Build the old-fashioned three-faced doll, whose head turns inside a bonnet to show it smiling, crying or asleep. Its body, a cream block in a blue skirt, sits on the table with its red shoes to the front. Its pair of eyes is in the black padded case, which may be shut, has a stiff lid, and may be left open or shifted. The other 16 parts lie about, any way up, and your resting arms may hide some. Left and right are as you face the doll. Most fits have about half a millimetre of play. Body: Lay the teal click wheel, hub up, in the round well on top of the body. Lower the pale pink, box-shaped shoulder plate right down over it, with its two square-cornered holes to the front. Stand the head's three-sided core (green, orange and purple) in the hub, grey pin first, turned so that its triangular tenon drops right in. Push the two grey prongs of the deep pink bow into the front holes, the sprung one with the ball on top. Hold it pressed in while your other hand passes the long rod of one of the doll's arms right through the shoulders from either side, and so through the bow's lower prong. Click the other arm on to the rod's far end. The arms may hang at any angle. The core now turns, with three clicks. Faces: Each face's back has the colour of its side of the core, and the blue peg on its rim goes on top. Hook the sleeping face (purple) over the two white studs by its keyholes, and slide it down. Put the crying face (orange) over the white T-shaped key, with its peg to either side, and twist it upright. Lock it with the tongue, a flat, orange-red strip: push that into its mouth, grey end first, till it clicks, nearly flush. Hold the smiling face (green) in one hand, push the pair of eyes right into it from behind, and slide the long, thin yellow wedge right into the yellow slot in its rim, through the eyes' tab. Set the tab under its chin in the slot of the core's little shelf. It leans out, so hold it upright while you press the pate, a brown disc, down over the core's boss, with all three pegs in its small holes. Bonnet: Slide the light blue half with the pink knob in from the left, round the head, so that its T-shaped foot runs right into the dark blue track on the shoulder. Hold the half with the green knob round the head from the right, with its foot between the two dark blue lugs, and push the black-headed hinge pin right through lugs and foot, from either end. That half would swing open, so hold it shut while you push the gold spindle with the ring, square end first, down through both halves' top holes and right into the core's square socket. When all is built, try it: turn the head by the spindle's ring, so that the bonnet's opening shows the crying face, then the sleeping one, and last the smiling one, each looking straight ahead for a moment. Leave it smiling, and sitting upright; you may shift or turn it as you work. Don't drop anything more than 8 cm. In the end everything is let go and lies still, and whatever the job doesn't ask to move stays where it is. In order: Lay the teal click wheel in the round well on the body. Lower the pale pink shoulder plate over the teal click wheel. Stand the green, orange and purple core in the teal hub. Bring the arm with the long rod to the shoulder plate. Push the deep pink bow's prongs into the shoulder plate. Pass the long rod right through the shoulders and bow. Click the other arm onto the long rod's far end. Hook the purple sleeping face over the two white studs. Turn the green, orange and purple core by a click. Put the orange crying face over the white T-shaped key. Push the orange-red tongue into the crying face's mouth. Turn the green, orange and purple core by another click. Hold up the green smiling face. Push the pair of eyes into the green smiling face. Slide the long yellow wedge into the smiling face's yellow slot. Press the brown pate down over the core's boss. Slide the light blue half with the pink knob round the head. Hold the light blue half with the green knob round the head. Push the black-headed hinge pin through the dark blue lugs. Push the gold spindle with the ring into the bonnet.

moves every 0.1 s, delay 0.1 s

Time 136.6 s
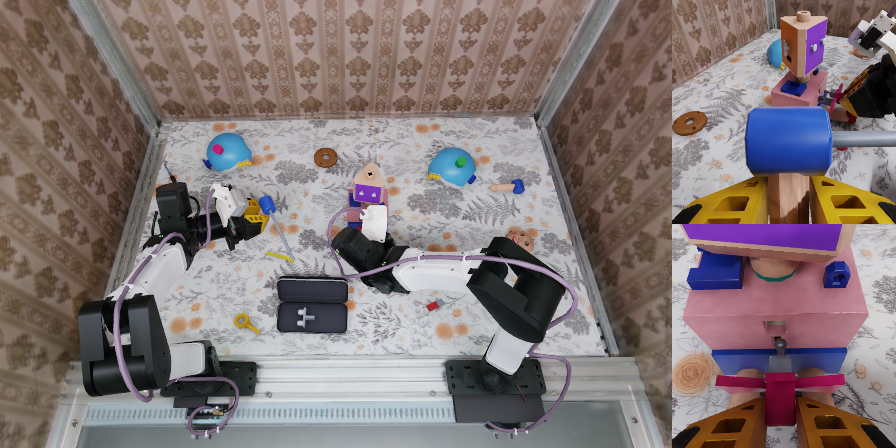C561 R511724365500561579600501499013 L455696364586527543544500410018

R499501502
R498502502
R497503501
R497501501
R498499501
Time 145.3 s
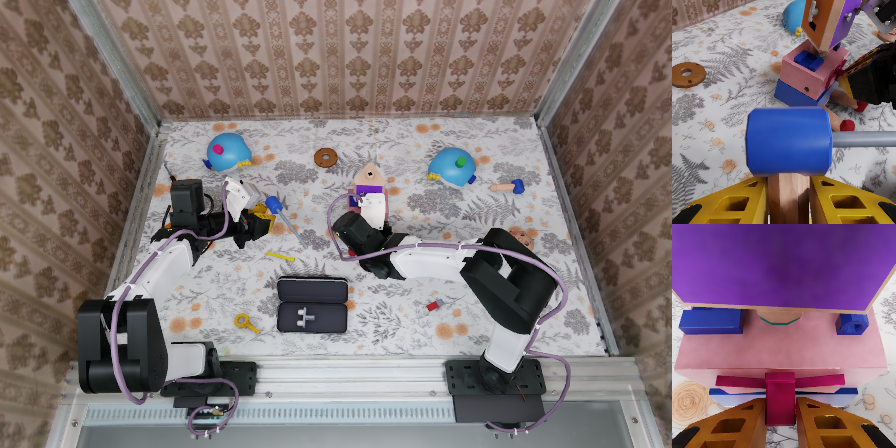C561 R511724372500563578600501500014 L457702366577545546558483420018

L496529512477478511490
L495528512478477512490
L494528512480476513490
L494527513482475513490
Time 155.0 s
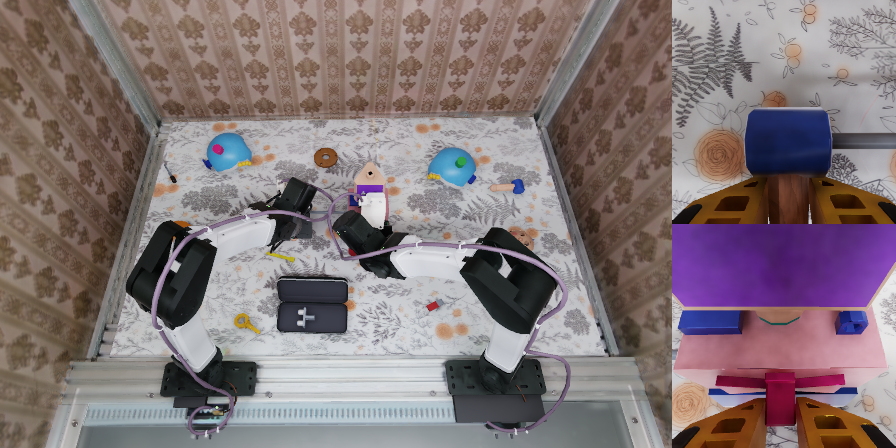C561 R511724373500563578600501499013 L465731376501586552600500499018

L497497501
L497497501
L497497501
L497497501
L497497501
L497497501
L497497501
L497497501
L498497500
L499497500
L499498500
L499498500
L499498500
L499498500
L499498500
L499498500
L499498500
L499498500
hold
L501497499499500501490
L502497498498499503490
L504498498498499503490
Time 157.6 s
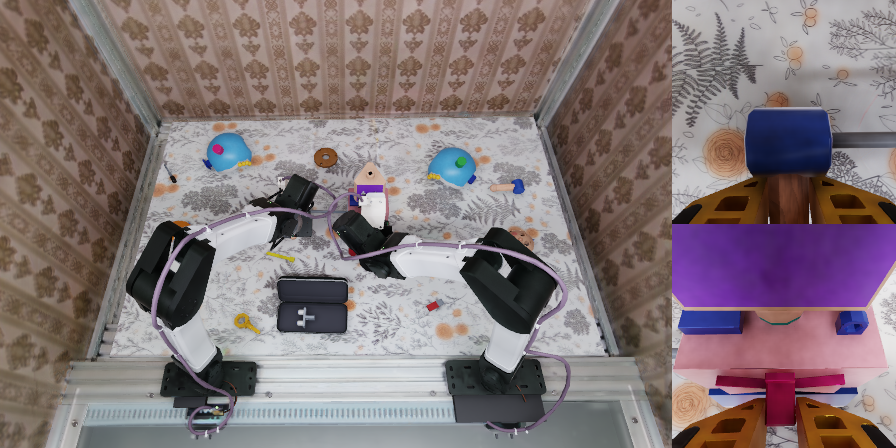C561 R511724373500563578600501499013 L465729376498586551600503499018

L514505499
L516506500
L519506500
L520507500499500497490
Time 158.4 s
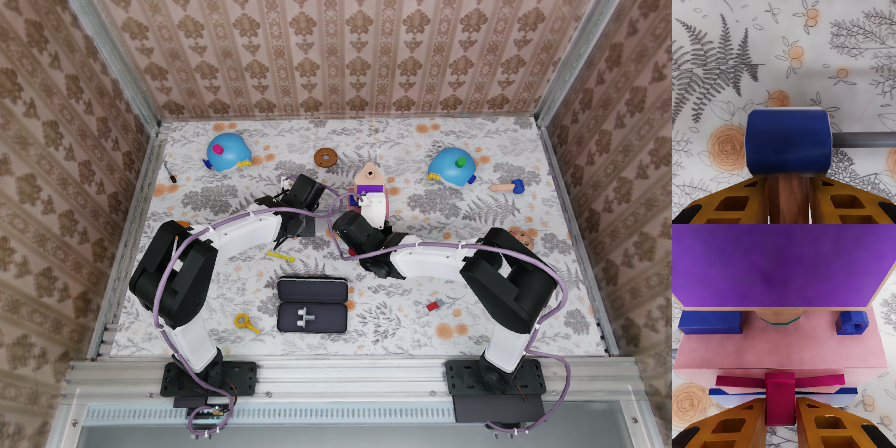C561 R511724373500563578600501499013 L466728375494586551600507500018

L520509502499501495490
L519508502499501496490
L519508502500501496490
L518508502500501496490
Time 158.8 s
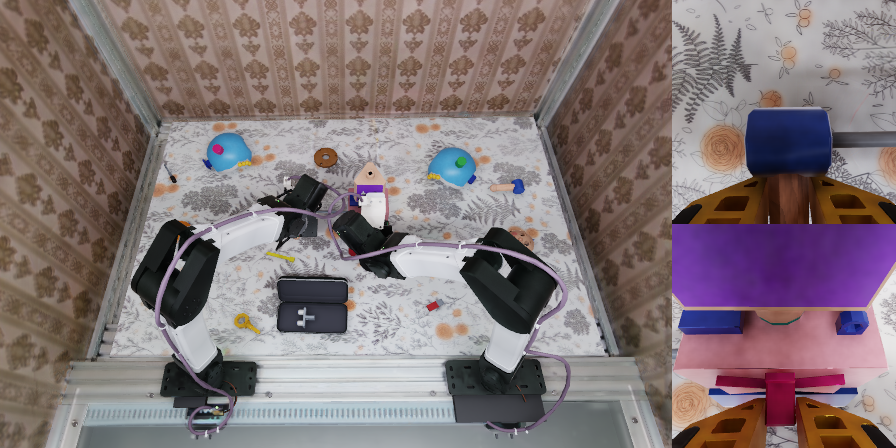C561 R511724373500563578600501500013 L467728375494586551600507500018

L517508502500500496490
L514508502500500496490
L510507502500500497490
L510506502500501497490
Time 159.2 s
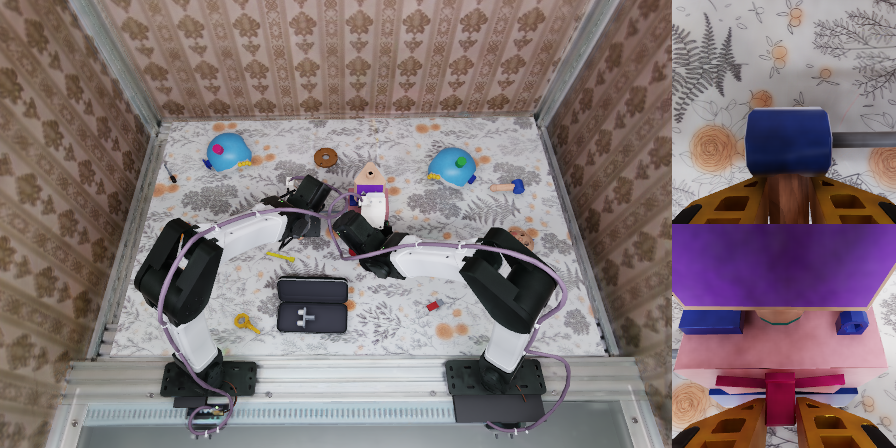C561 R511724373500563578600501500013 L469728375495586551600505501018

L510506502500501497490
L510506502500501497490
L510506502500501497490
L510506502500501497490
L510506502500501497490
L510506502500501497490
L510506502500501497490
L510506502500501497490
L506506503500501497490
L503506504501501496490
L501506504501501495490
L499506504501501495490
L502505504502502494490
L505503504503503494490
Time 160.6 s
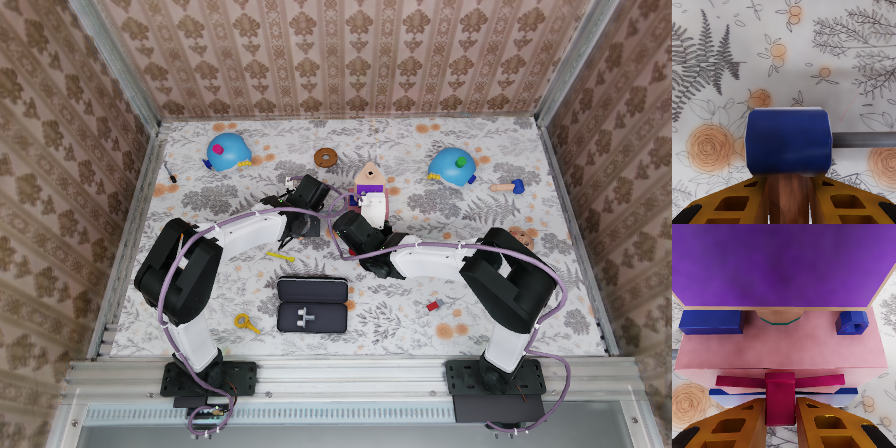C561 R511724373500563578600501499013 L469729375497587550600504501018

L505502504503502495490
L503501504503502496490
L503501503502502497490
L505501503502502497490
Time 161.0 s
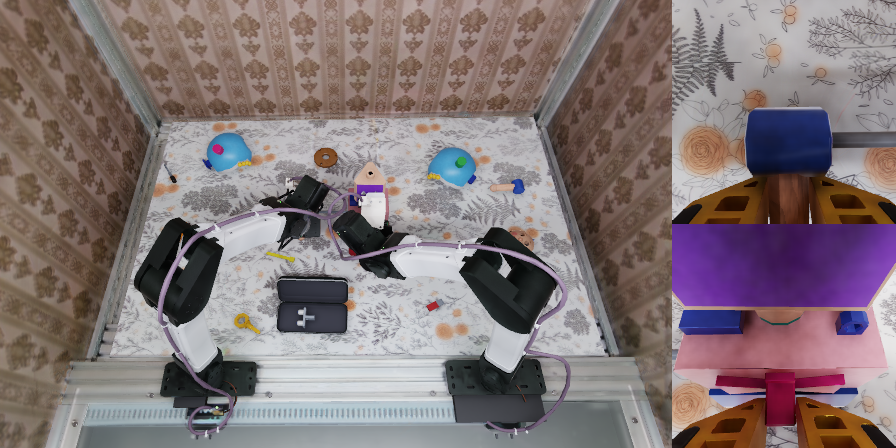C561 R511724373500563578600501499013 L470729376498586550600502500018

L507501502502502497490
L509501502502502497490
L511501502502502497490
L510501502502502497490
L508500502502501497490
L505500502
L505500501
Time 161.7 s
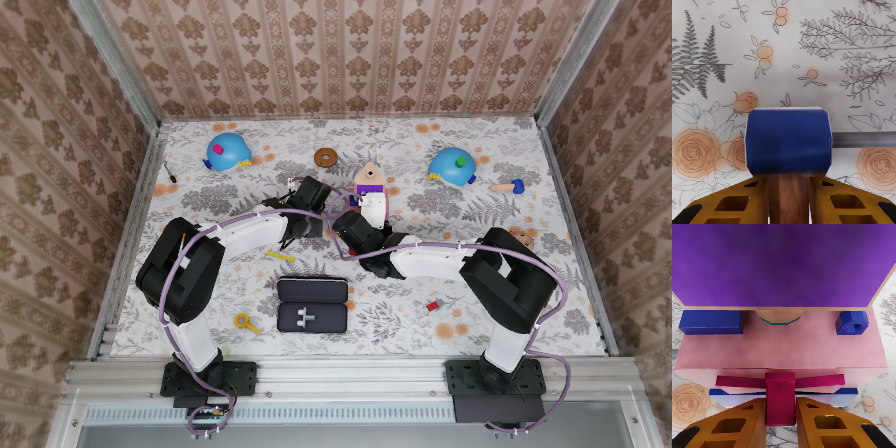C561 R511724373500563578600501499013 L471730376499586551600501499018

L505500502
L505500502
L505500501
L503500501
L502499501
L502499501
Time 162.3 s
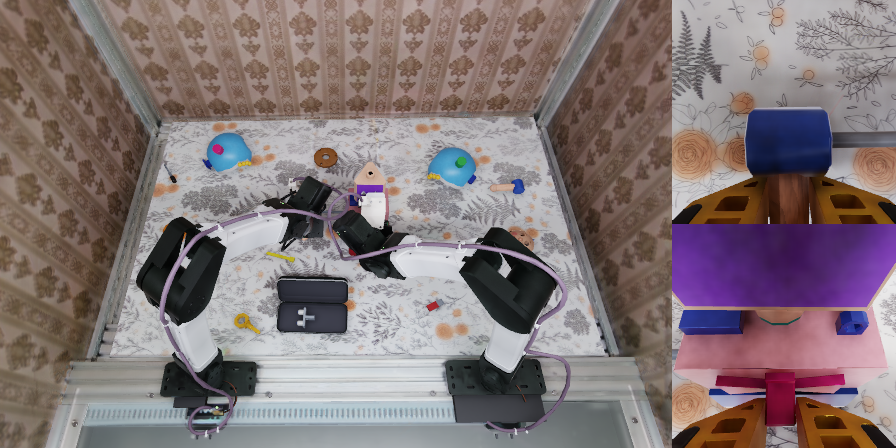C561 R511724373500563578600501499013 L472730376500586551600501499018

L502499501
hold
hold
hold
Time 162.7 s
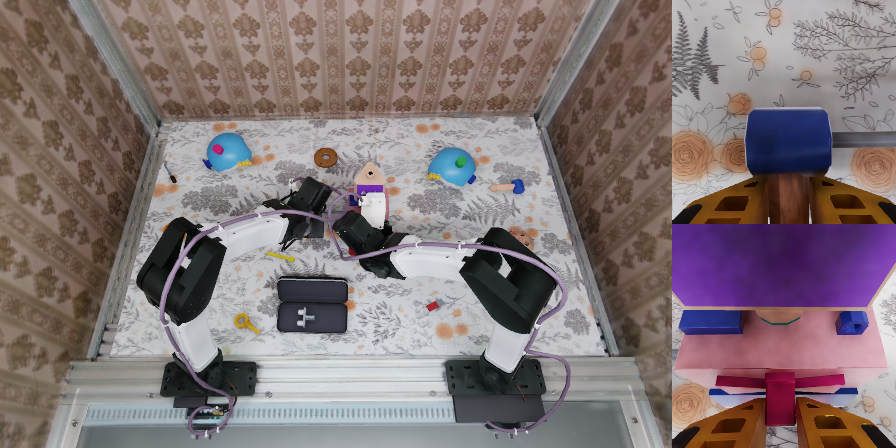C561 R511724373500563578600501499013 L472730376501586551600500499018

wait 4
L500499501
L500500501
L500500501500500500514
L500500501500500500511
L498500501500500501510
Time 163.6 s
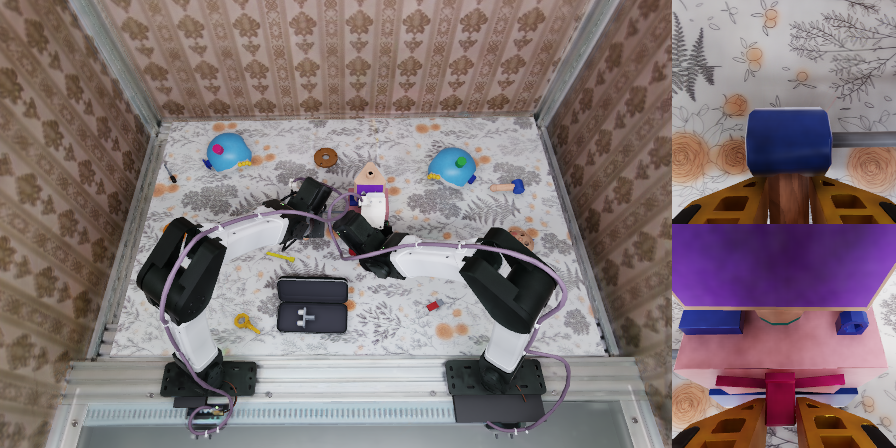C561 R511724373500563578600501499013 L474730377504585552600497498024

L490504497498499504500
L490504497498499505500
L490504497498499505500
L490504497498499504500
L491504497498499504500
L491498493498499504500
L492492489498499504500
L491482483498499504500
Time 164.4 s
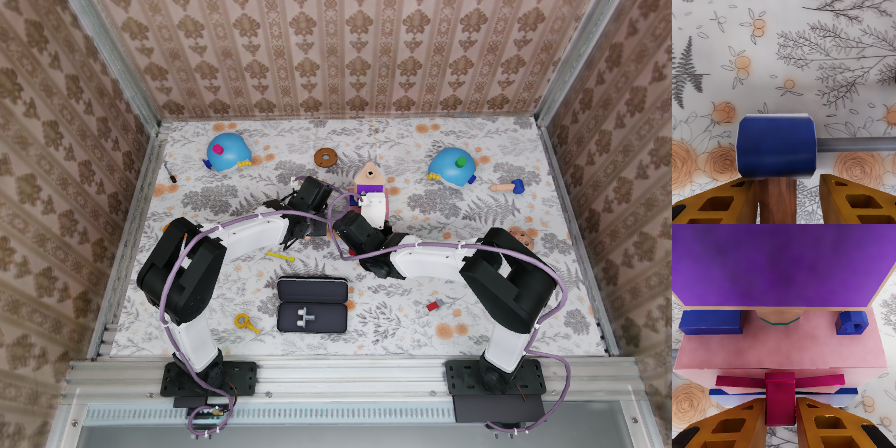C561 R511724373500563578600501499013 L475729377505584553600495497029

L491474477497499504500
L488475476496500501500
L484480477493500498500
L483493483492503492500
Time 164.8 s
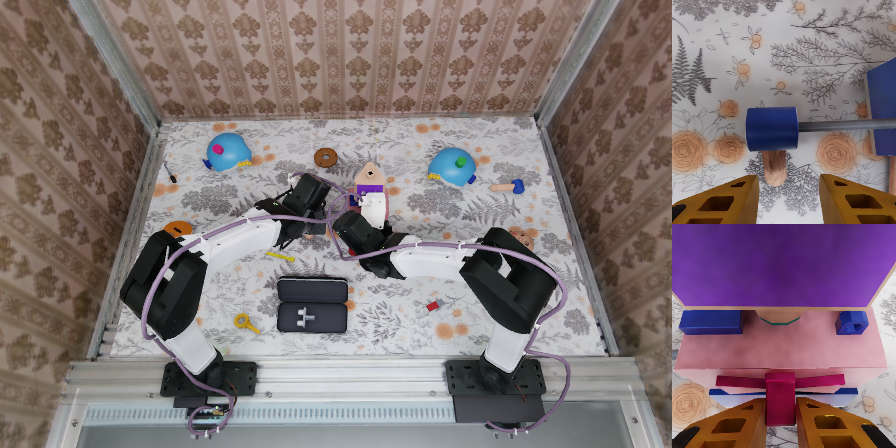C561 R511724373500563578600501499013 L476719374510582556600492495029

L484506486490506486500
L484516488490509484500
L491518489492513481500
L498513492497516479500
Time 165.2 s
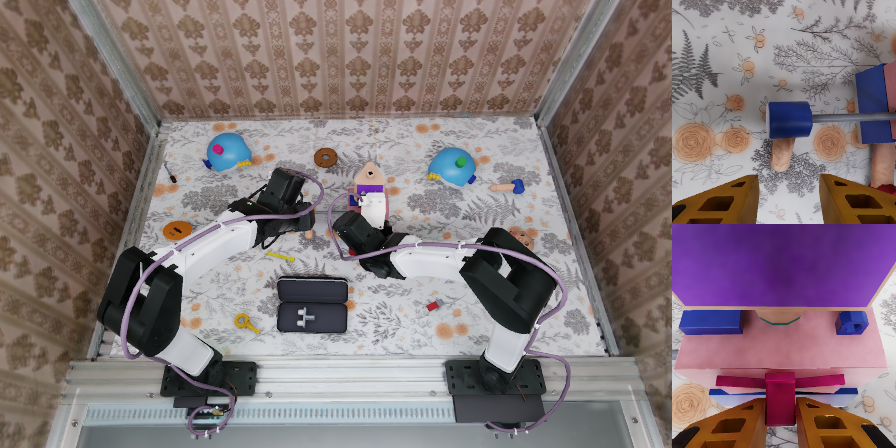C561 R511724373500563578600501499013 L470716373523582553597476495029

L502508495501518477500
L503504496506519478500
L505502497509520479500
L505501497512521480500
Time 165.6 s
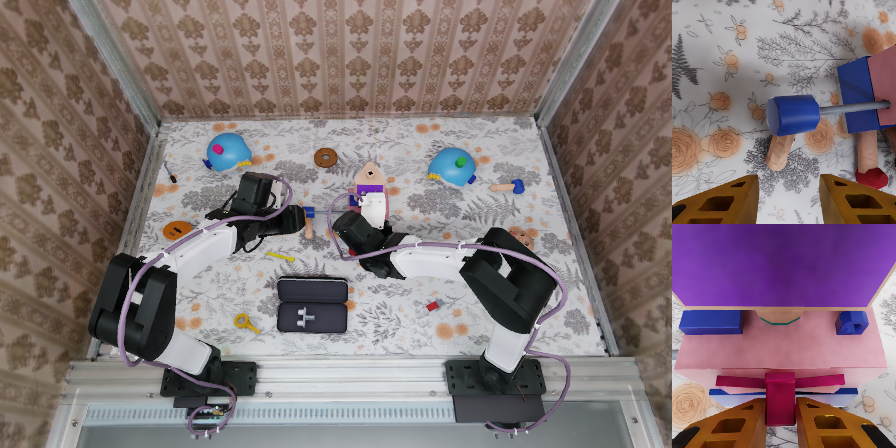C561 R511724373500563578600501499013 L468719373543575550590458486029

L505499499515521480500
L504500500516521481500
L504503500516521481500
L503508500516521482500
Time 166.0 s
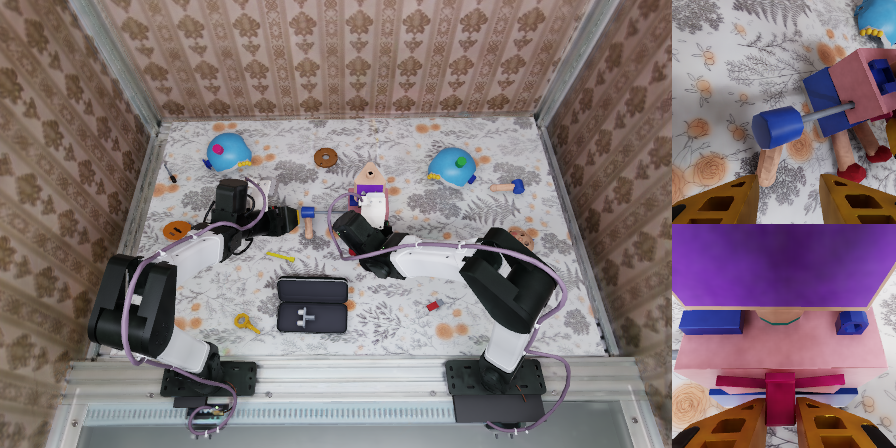C561 R511724373500563578600501499013 L467717374566555551575444465029

L502510498516521483500
L502511500517522483471
L502510502519522483471
L501512503518520486489
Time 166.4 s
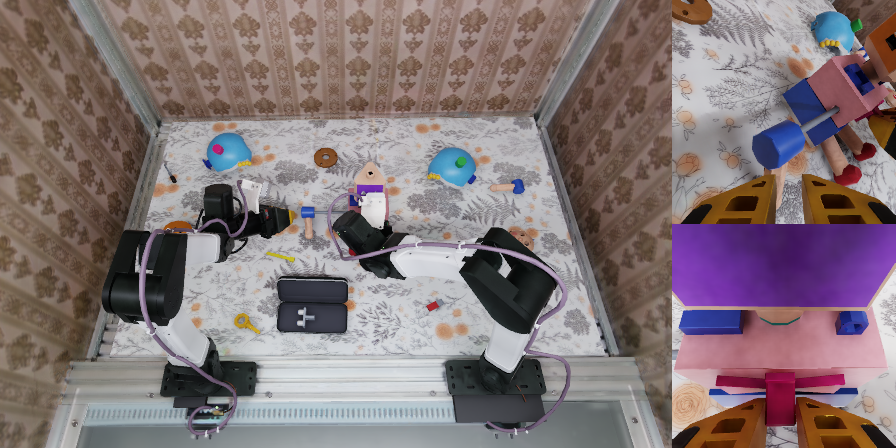C561 R511724373500563578600501499013 L466720378581536546558439446005

L501510502517518489500
L501505503517515492500
L501502505515513493500
L500503502510509496500
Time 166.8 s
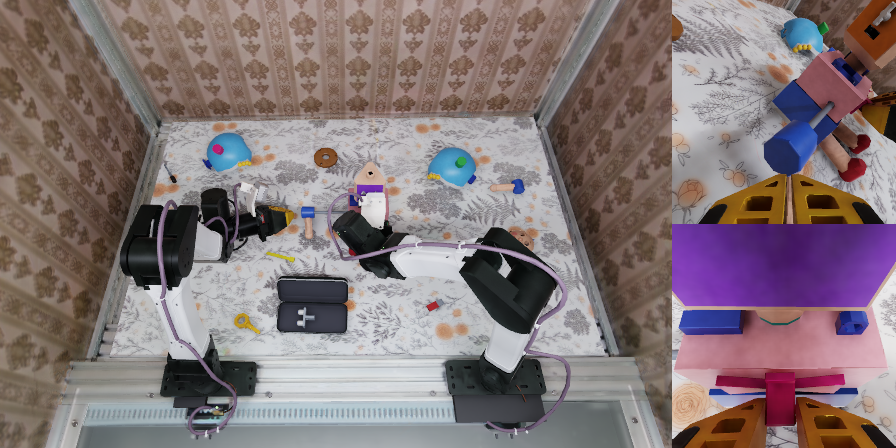C561 R511724373500563578600501499013 L466724380590521539543442431000

L501507500507508497500
L502510500505507497500
L502515501504507497500
L502517501503507497500
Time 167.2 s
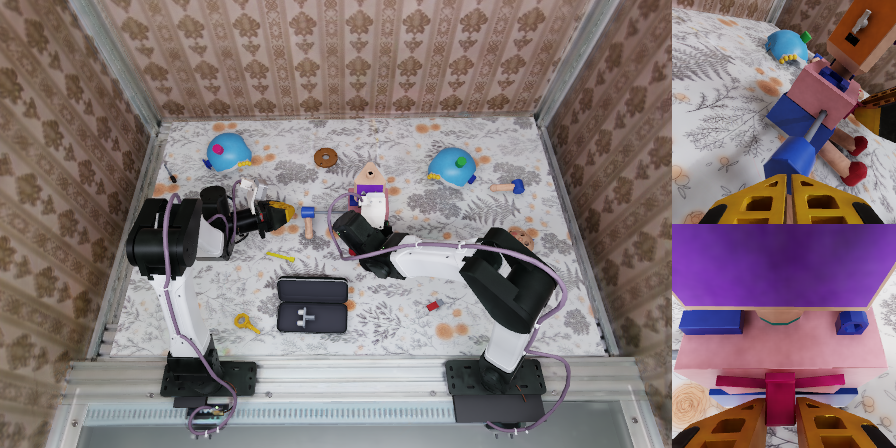C561 R511724373500563578600501499013 L466722382592514535537448423000

L502515500502506497500
L501512499500505498500
L500511497498504499500
L499512496496503499500
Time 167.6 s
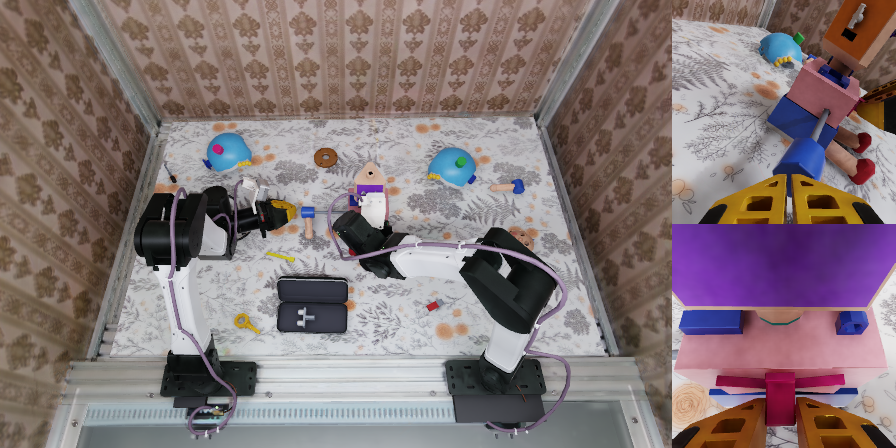C561 R511724373500563578600501499013 L467724383594510532533453418000

L499513496495502499500
L499514495495502499500
L499515496494501500500
L498513496494501500500
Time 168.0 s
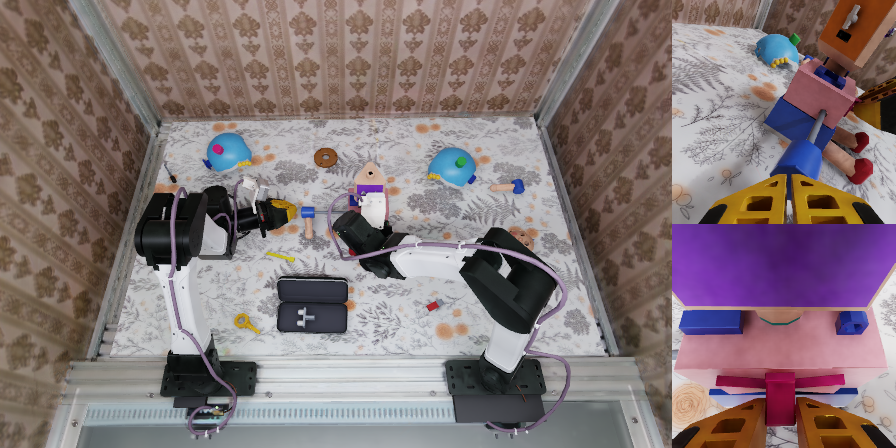C561 R511724373500563578600501499013 L468724383595509530531454417000

L498509498496500500500
L498507498496500500500
L499506498496500500500
L500503499
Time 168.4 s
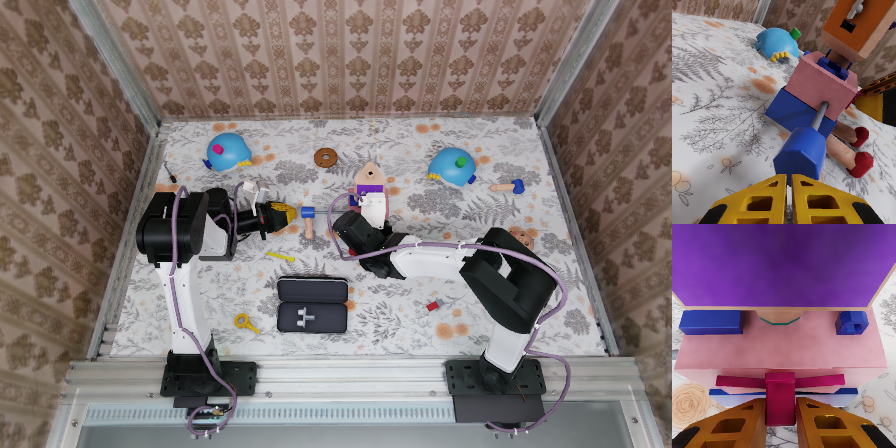C561 R511724373500563578600501499013 L467726382595510530531452418000

L500502499
hold
hold
hold
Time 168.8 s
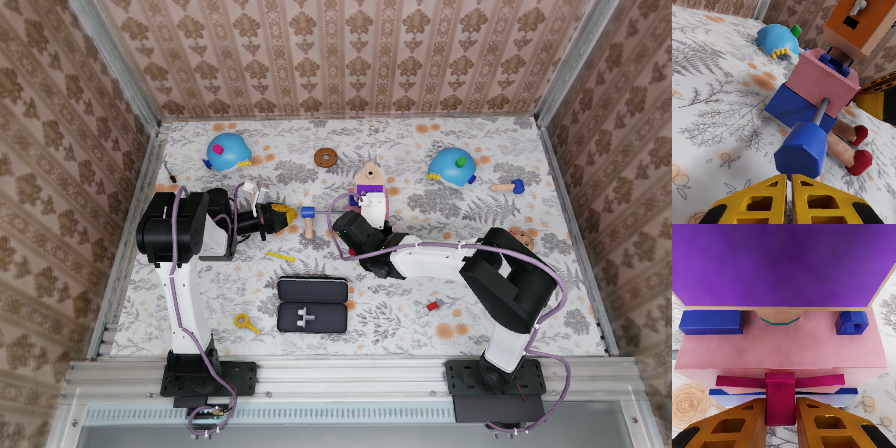C561 R511724373500563578600501499013 L467727382595510529530450419000

hold
L503499500
L507498500
L509498500501500500500
L510497501
L514497501
L517497502
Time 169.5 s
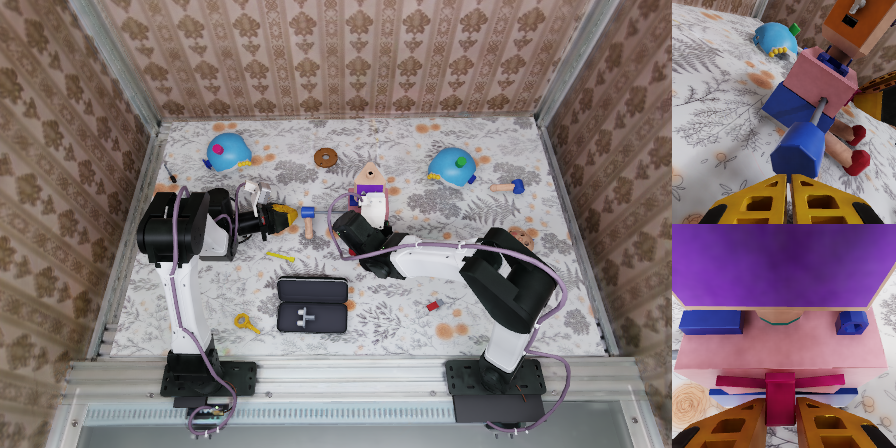C561 R511724373500562578600501499013 L468727382595511529530449419000

L518497503503498500500
L518496504504498500500
L518497504504498500500
L519497504504498500500
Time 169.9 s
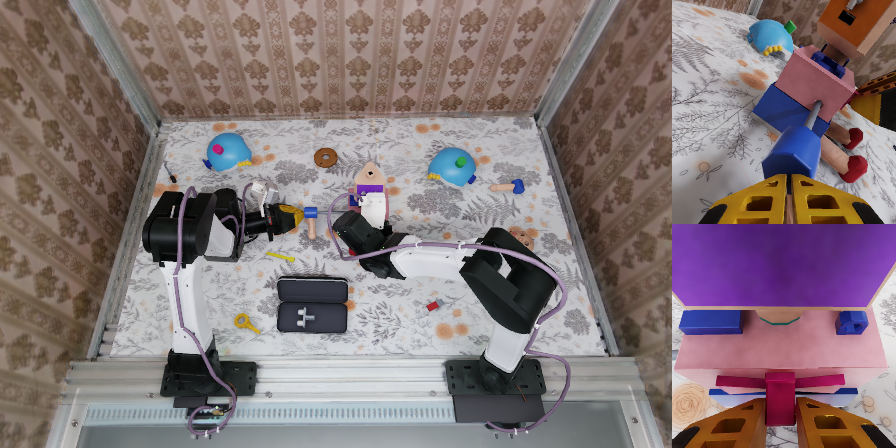C561 R511724373500563578600501499013 L473727381596511527529448419000

L520496504504498500500
L520495505504497500500
L519495505504497500500
L519495506504497500500
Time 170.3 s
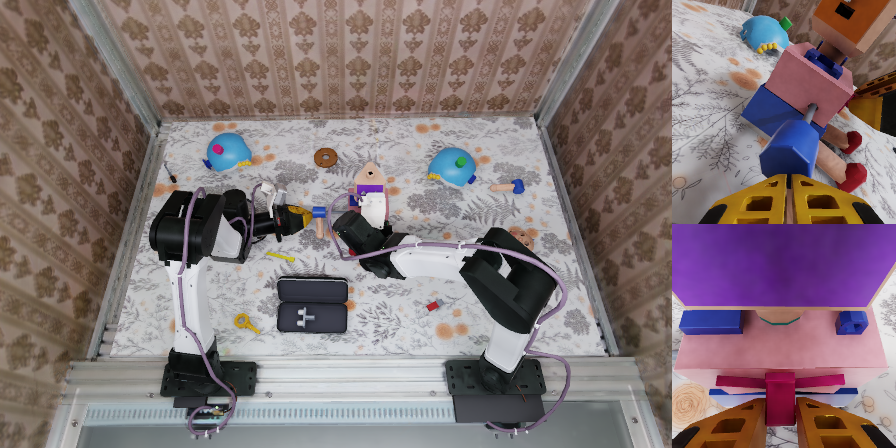C561 R511724373500563578600501499013 L478727380596511526528448419000

L518495507505497500500
L518495507505497499500
L518495506505497499500
L519494506504496499500
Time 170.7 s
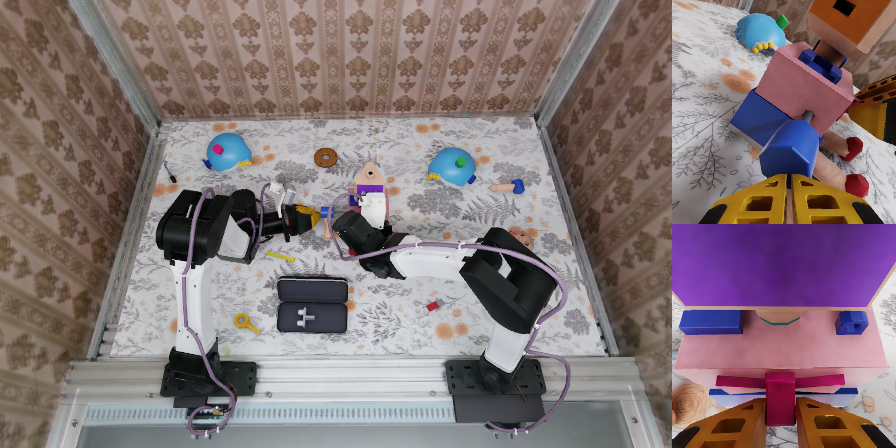C561 R511724373500563578600501499013 L482727380596511525528448419000

L514493506505496499500
L513493506505497499500
L511493507505496499500
L512493507505497499500
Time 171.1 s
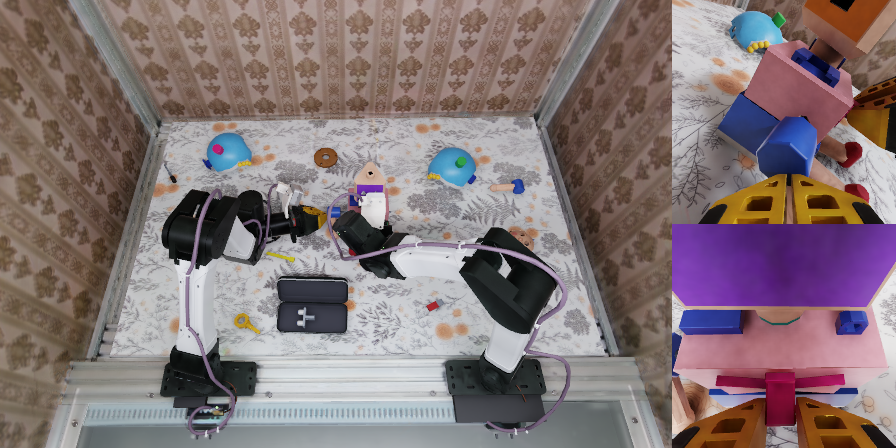C561 R511724373500563578600501499013 L487727380596512525527448419000

L513493506505497499500
L513493506505497499500
L513494505505497499500
L511494505504497499500
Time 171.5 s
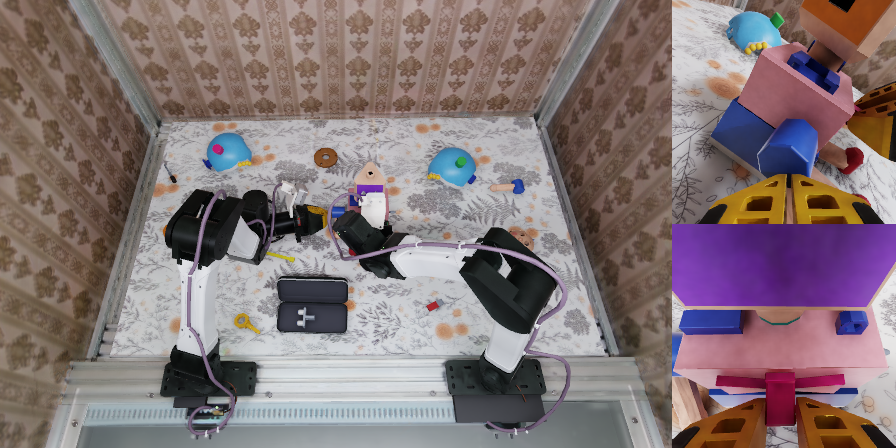C561 R511724373500563578600501499014 L490727380596512525527448419000

L508494505504497499500
L506494506505496499500
L504494506505496499500
L504494506505497499500
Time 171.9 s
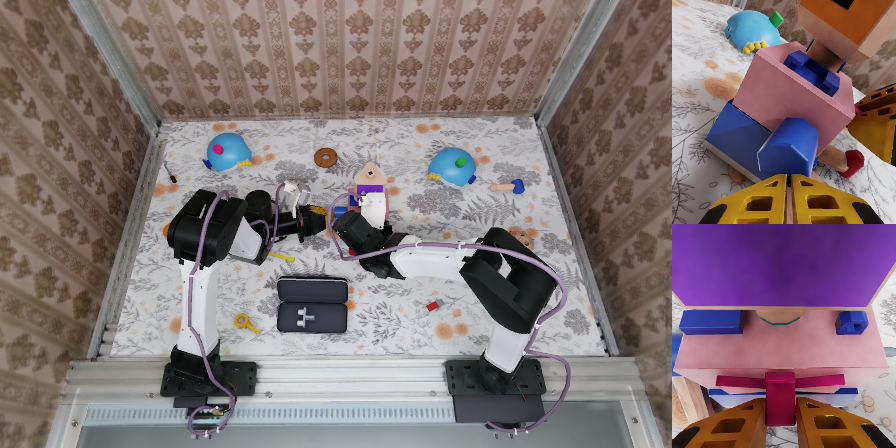C561 R511724373500563578600501499014 L491727380596512525528448419000

L504494505505497499500
L504494504504498499500
L503495503503498499500
L503496502
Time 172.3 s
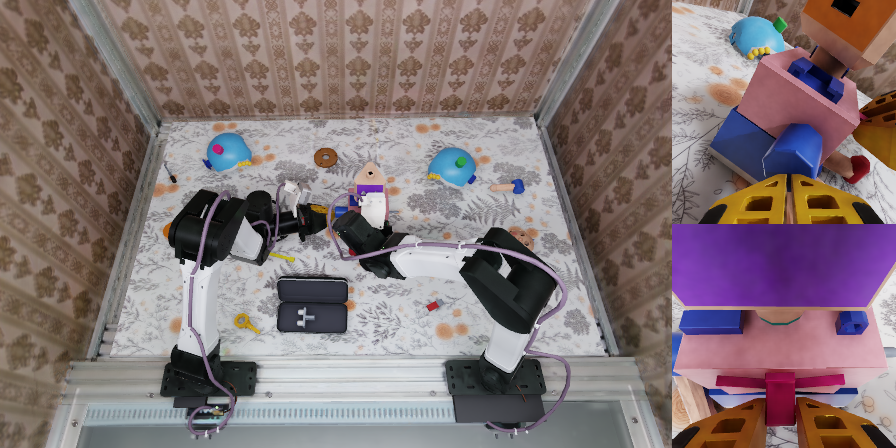C561 R511724373500562578600501499014 L491727381595511528530450419000

L503497500
L503497499
L502498499
L502498498
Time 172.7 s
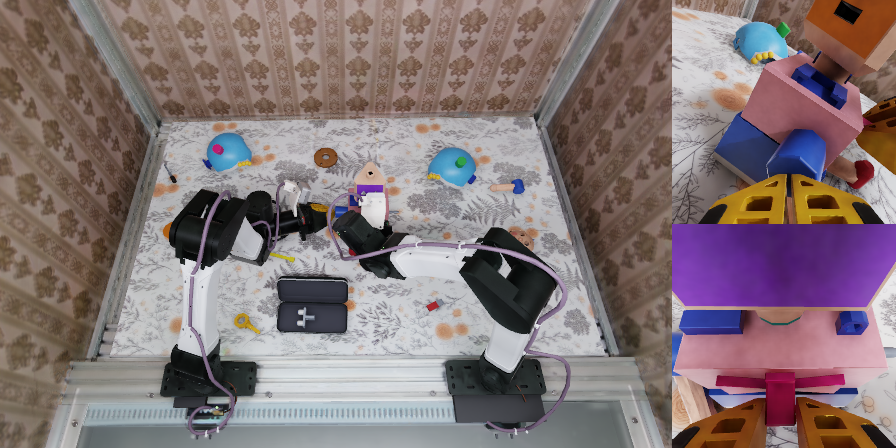C561 R511724373500562578600501499014 L491726382595510529531451419000

L502498498
L502498498
L502498499
L502498499
L502498499
L502498499
L501498499
L501498499
L501498499
L501498499
L501498500
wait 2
R500501500500500500515 L501499500
R500501500500500500515 L500499501
R500501500500500500513 L500499501
R504505497497500497500 L500500501
R503502490497500497500 L501500500
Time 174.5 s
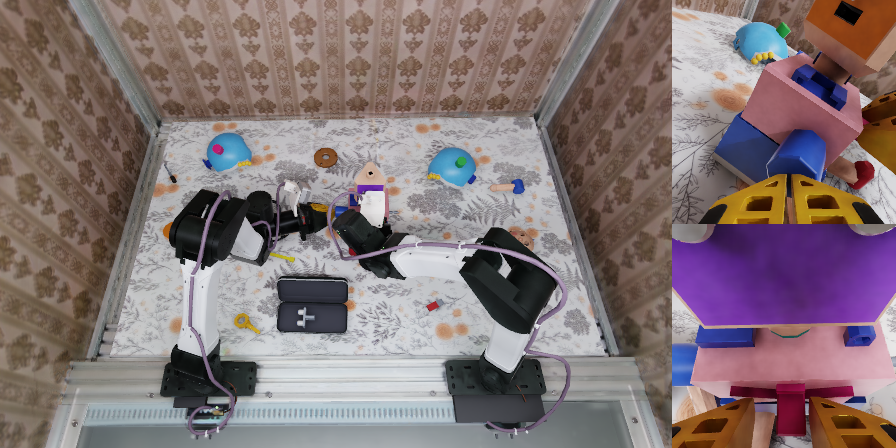C561 R510722374498560580600504499027 L491726382595510530531451419000

R502497483497500497500 L501500500
R504491475497500497500
R506487468496500496500 L500500500
R521488471493506496500
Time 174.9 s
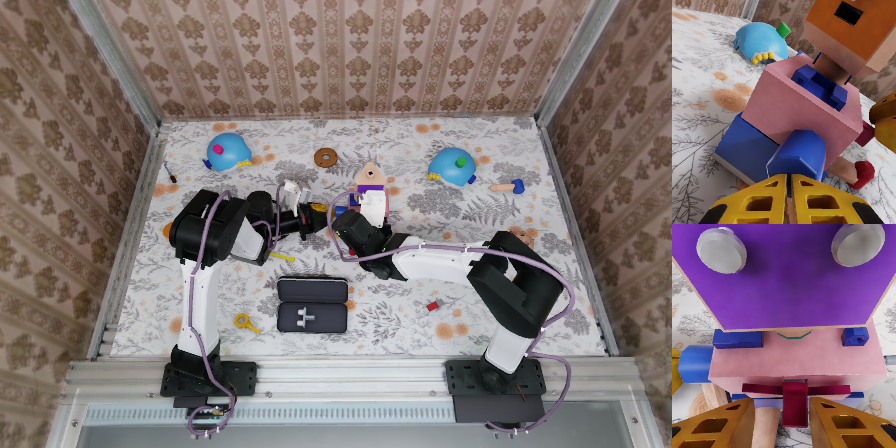C561 R508718372496559580600507500027 L491726382595510530531451419000

R540494477489513495500
R543503484489514493500
R549508491487516494500
R556511496486519495500
